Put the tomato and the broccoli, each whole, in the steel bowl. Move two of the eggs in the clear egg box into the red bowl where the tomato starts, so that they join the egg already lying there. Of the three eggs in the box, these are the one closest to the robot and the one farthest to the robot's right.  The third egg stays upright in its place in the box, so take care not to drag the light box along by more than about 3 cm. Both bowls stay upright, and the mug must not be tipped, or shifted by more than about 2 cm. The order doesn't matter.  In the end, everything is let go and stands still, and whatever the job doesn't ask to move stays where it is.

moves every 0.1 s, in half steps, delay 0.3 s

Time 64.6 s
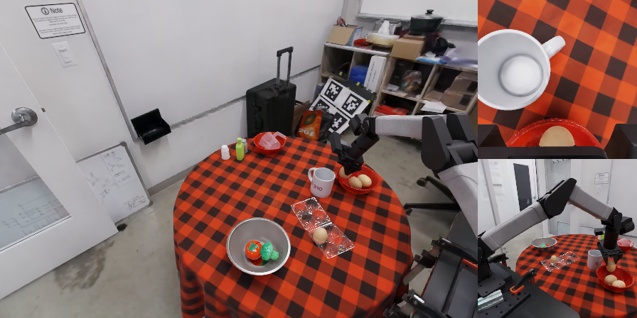C539 R602671430468592523518482597037

R497490507
R497490507
R497490505
R497490505
R497490505
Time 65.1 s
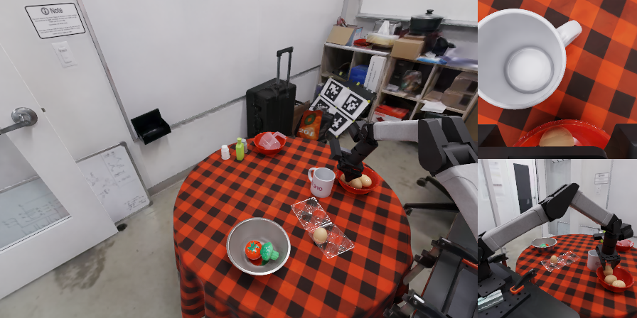C539 R603675428468593520517485597037

R499490504
R497490505
R497490505
R499492504
R499490504502500502526
R499490504502500502526
R497468507502500502525
R497446508502502500505
R497418507
R495396509508502501500
R497382505510502501500
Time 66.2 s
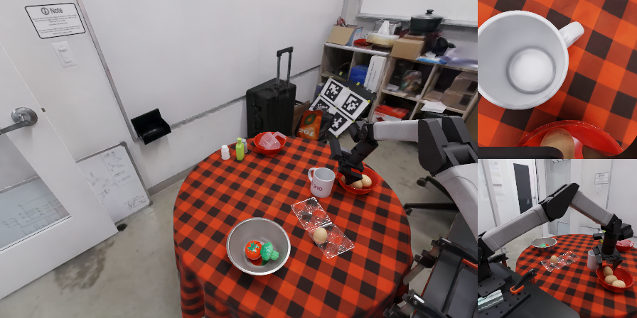C539 R603675427468593518517487598063

R497376505512502500500
R497382505510502501500
R498392500508502501500
R499426506508502501500
R497452508508502501500
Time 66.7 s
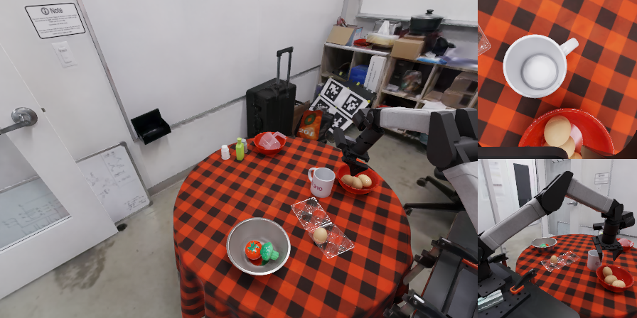C539 R603660425468593517517488598061

R497470508506502499500
R499476504
R499476506
R499476506
R499478506
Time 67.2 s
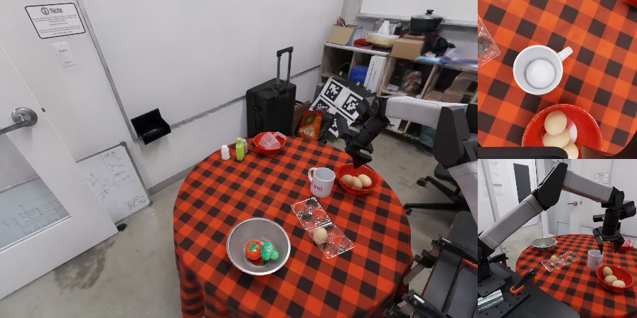C539 R603651425467593519517486598061

R501482504
R501486504
R500492502
hold
hold
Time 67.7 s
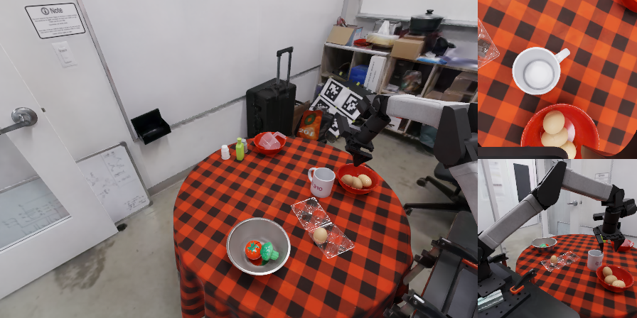C539 R603649425467592520517485597061

hold
hold
hold
hold
hold
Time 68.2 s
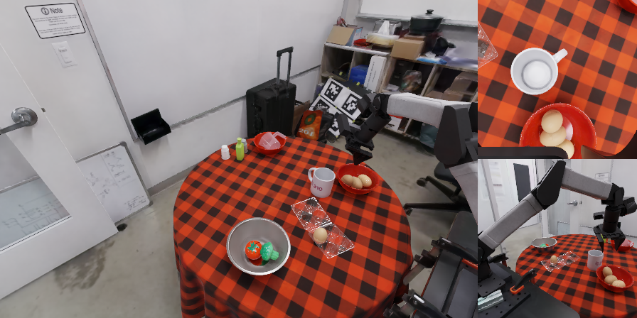C539 R603648426468592521518484597061

hold
hold
hold
hold
hold
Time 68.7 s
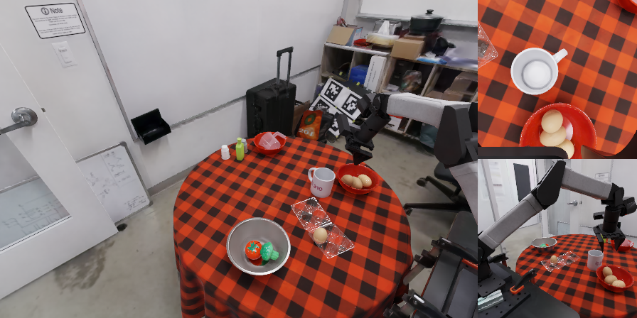C539 R603648426468592521518484597061

hold
hold
hold
hold
hold
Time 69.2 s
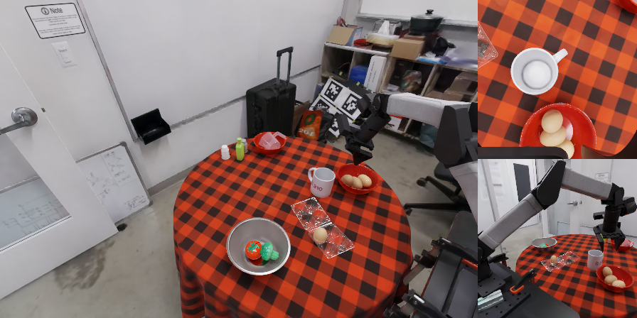C539 R603648426468592521518484597061

done
